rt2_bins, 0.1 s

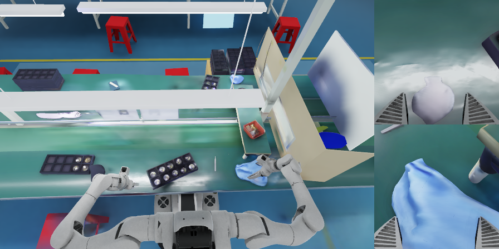R 413 -463 46, 23 31 -92, 80 -60 -1, 119. L 345 390 18, 28 -4 -96, -13 -99 1, 90. Camera -106 37 1385, 57 -3 -82, -2 -100 2

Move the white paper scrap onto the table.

0 128 128 126 128 128 128 2 128 128 127 128 128 128 64
